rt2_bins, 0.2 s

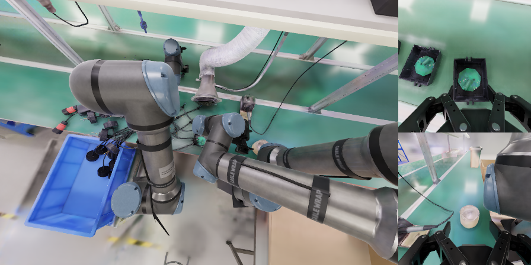R 234 -269 134, -7 -84 -54, -100 8 0, 88. L 737 112 28, 37 2 -93, 6 -100 0, 73. Camera 72 2 769, 31 -2 -95, -3 -100 2

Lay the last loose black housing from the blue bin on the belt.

0 126 127 115 122 128 130 0 127 128 126 128 128 128 144
